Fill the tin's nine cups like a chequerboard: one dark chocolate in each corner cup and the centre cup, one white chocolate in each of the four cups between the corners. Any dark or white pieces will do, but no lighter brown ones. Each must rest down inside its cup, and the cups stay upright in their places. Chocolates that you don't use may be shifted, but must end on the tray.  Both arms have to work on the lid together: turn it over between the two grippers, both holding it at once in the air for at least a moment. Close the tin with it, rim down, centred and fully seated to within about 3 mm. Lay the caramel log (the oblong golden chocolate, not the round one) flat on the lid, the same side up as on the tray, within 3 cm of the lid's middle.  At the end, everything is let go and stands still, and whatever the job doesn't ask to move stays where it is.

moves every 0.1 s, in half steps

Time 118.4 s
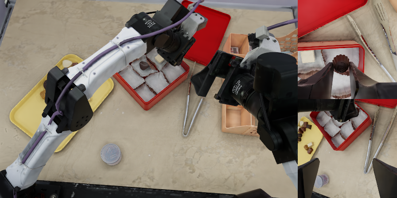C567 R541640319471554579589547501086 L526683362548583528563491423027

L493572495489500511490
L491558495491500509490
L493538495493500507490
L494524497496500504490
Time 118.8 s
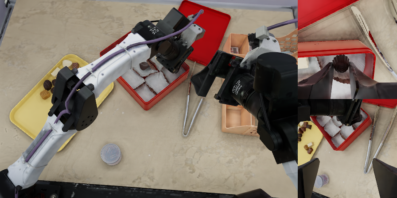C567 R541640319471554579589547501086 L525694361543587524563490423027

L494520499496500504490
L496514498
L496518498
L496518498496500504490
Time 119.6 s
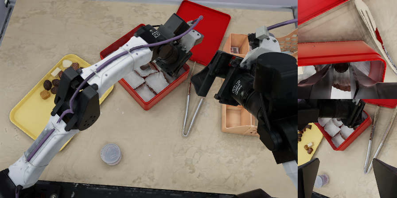C567 R541640319471554579589547501086 L524700360541589522563490423027

L496498500
L496496500
L496496498
L496496498
L496496498
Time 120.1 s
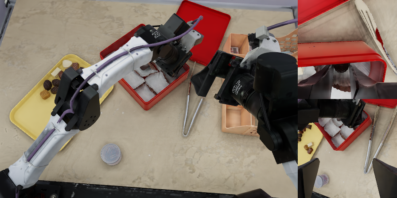C567 R541640319471554579589547501086 L524700360541589522563490423027

L496496500
L498496500
hold
hold
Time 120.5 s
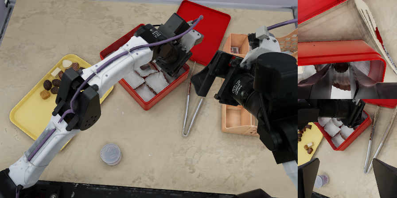C567 R541640319471554579589547501086 L524699360540589521563490423027

hold
hold
hold
L502498500500502500514
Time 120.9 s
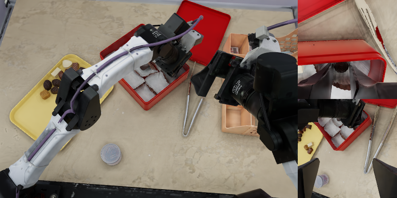C567 R541640319471554579589547501086 L524699360540589521563490423027

L502498500502502500506
L502498500500500500505
hold
hold
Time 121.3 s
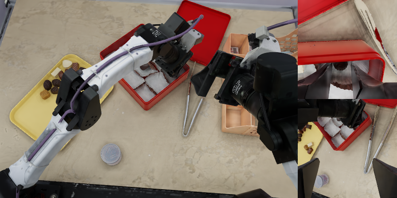C567 R541640319471554579589547501086 L524699360540589521563490423033

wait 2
L502468502506500495500
L504434504509500491500
L505392506515500485500
L509346509522500478500
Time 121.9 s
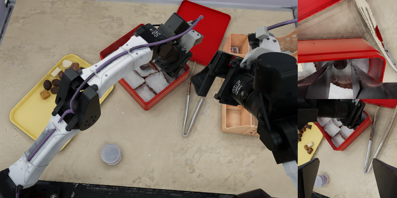C567 R541640319471554579589547501086 L524698359540589521563490423033

L509352511522500478500
L498340518524490474500
L476354518518482476500
L443392515508468483514
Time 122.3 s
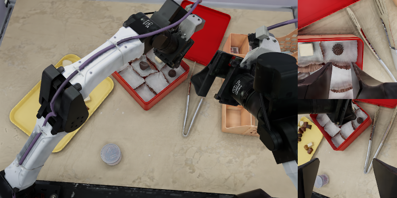C567 R541640319471554579589547501086 L523679359547584528564489424034

L428408523507456485514
L410434531503446490510
L405450535501442492500
L405462533499442492500
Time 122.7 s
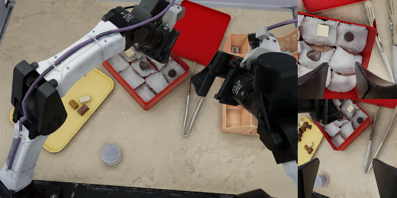C567 R541640319471554579589547501086 L511674361542584535579486440046

L404470529497442494500
L404468527499442494500
L402466527499442494500
L402466523499442494500
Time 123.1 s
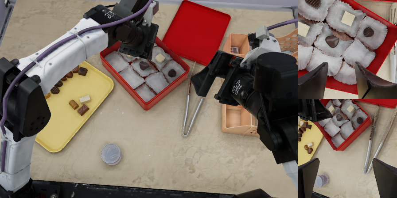C567 R541640319471554579589547501086 L497674363532587538591482463046

L400466524500442496500
L398470522500442496500
L395474518498442498500
L393478512494442499500
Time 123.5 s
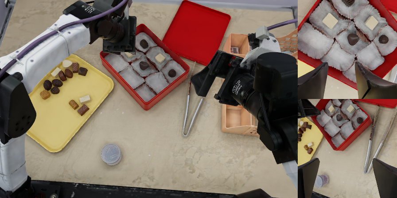C567 R541640319471554579589547501086 L483673366523588542597480488046

L390480510494442501500
L388484507492442503500
L388486501490442503500
L387486499490444503500
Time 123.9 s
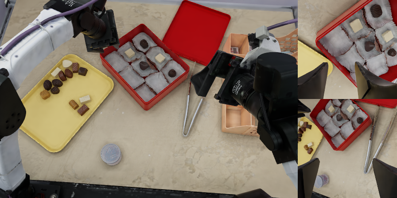C567 R541640319471554579589547501086 L470673369513590541597479514046

L385488497490444503500
L385488495490444505500
L385488495488444505500
L387490493488444505500
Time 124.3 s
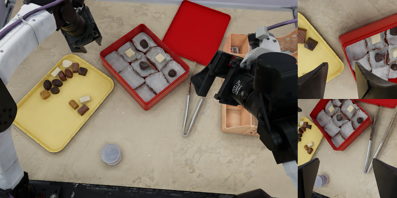C567 R541640319471554579589547501086 L455674370504593537590481539046

L387488493488444505500
L389490494489444507500
L391494496489444507500
L401514499491450507500
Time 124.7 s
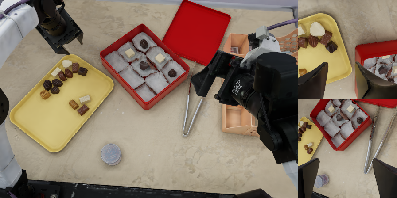C567 R541640319471554579589547501086 L440674371495595530577484562046

L414536500491456507500
L433546496491466509500
L455564490487478509500
L473572489487486511500
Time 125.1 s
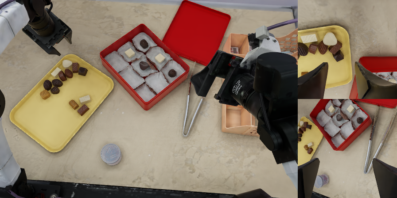C567 R541640319471554579589547501086 L432677372492596526567486573046

L481572490489492511500
L481564492493494511500
L481552494495494511500
L481542494495496511500
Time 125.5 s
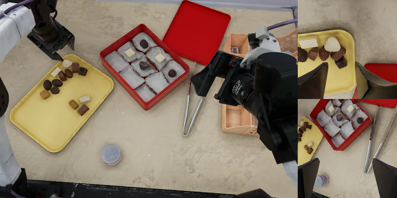C567 R541640319471554579589547501086 L432686371491597522566490574046

L482536496495496511500
L481538492493496511500
L481536492493496511500
L481534492493496511500
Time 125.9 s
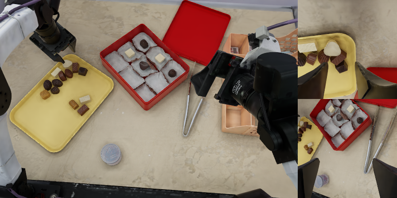C567 R541640319471554579589547501086 L432689371490598519566492574046

L481530492495496511500
L481522494497496510500
L481514494499496508500
L481512494499496508500
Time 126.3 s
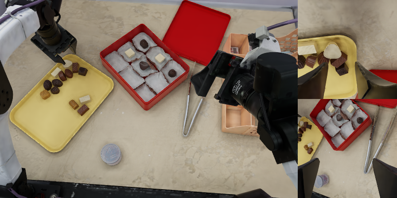C567 R541640319471554579589547501086 L432691371490598518566493574046

L481512492499496508500
L481512492497496508500
L483512490497496508500
L485508491499496506500
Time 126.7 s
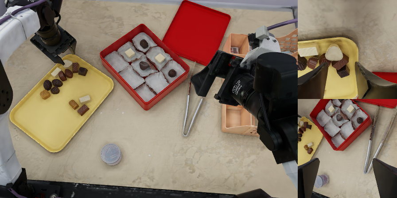C567 R541640319471554579589547501086 L431692371487598518566495575046

L489508493
L494502497
L498494504
L500492504
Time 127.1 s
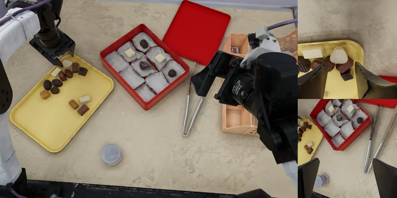C567 R541640319471554579589547501086 L430693370485597517565497576046

L502494504
L502494504
L502494502
L502494502
L502494502
L502494502
L502494502
L502494502
L502494502
L502494502
L502494502
L502494502
L502494502
L502494502
L496470496506500499500
L491446493512500499500
L469444475514496499500
L452456458512492499500
L443482453506492499500
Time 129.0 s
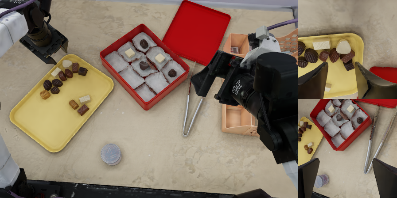C567 R541640319471554579589547501086 L427685368486596524564490577046

L459504470
L476526482498498500500
L487540485494502501500
L488544483492502501500
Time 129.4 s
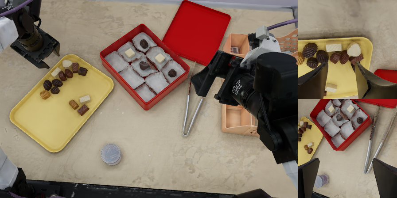C567 R541640319471554579589547501086 L421685364485596524560490580046

L487540485492502501500
L489534489492504501500
L493536489492504501500
L497538490490504501500
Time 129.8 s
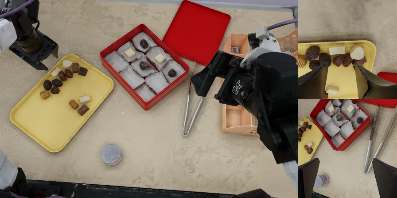C567 R541640319471554579589547501086 L420686363485596523559490580046

L499544488488504501500
L499550488486504501500
L499552488486504501500
L499550488486504501500
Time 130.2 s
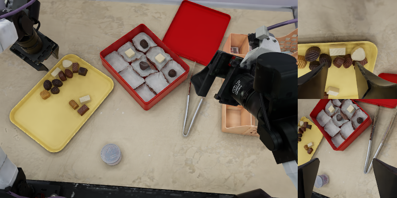C567 R541640319471554579589547501086 L420688363485596522559491580046

L499544490488504501500
L499538490490504501500
L499536490490504501500
L499538490490504501500
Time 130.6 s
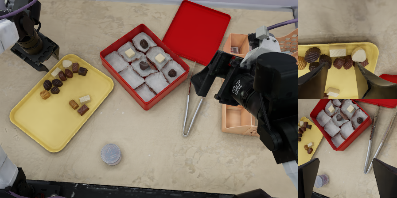C567 R541640319471554579589547501086 L420688363484596522559492580046

L499534490490504501500
L499524490492504501500
L499510494
hold
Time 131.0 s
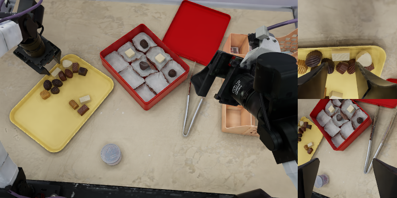C567 R541640319471554579589547501086 L419693362484597518561496579046

hold
hold
L500506498
L500512498496498500500
L500518498
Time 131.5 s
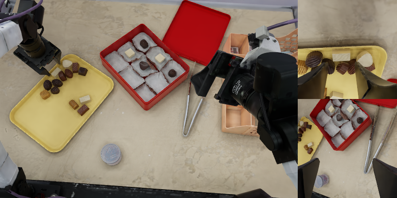C567 R541640319471554579589547501086 L419694362484597517561496579046

L498520500494498501500
L498520500494498501500
L498514502
L500504504
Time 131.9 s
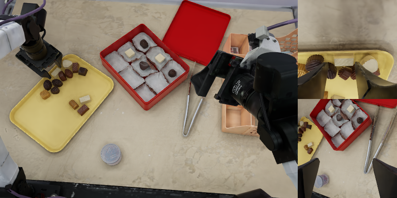C567 R541640319471554579589547501086 L419697361484598513561499579046

L501498506
L501496508
L501496508
L501496508
L501496508
L501494508
L501494508
L501492508
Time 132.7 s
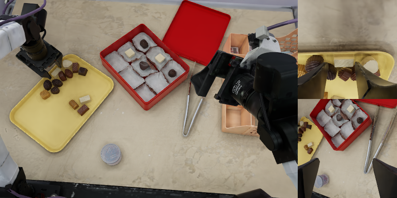C567 R541640319471554579589547501086 L419697361484598513561499579046

L501494506
L500496502
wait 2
L500506498498500500500
L500512498
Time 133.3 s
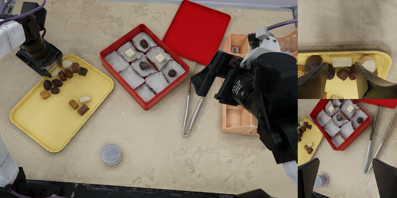C567 R541640319471554579589547501086 L419697362484598514561499579046

L500516498494500501500
L500520498
L500520500
L500512498
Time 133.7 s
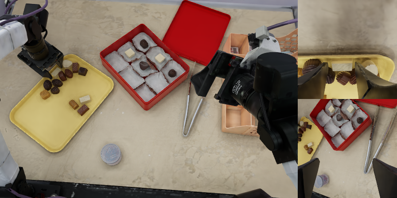C567 R541640319471554579589547501086 L419699362484598512561501579046

L500506498
hold
hold
hold
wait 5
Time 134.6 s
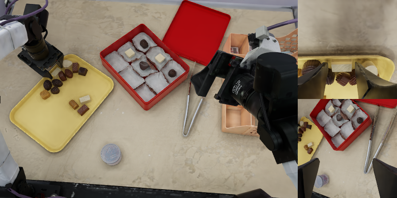C567 R541640319471554579589547501086 L419700362484598512561500579046

L500504498
L500504496
L500504496
L500504496
L499504494
L500504496
L500502496
L500502496
L500502496
L500502496
hold
